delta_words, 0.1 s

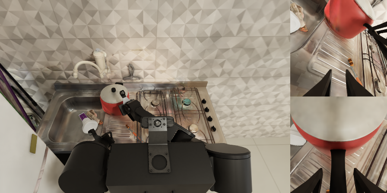R -131 840 705, -39 73 56, 82 0 57, 49. L -213 875 533, 10 42 90, 76 -62 20, 22. Camera 1092, 0 72 69, 100 0 0

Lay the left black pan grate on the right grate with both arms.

R right 12 up 38 away 1 tipaway 2 cw 1 tipleft 1 open 1 L right 0 open 2
